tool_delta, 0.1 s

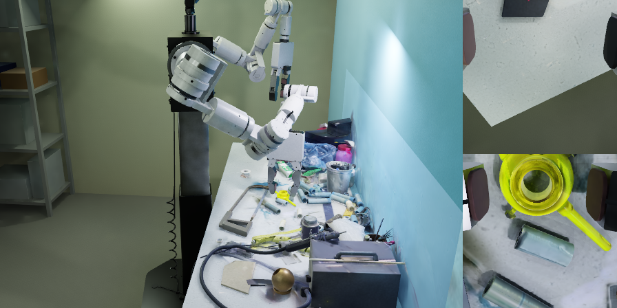R 230 850 1839, 1 100 -1, 94 -1 -35, 79. L 244 540 2330, -6 100 -4, -59 -7 -81, 102. Base. Camera 884, 0 34 94, 100 0 0

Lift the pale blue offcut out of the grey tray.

R508501473500500500501 L500500500 B500500500
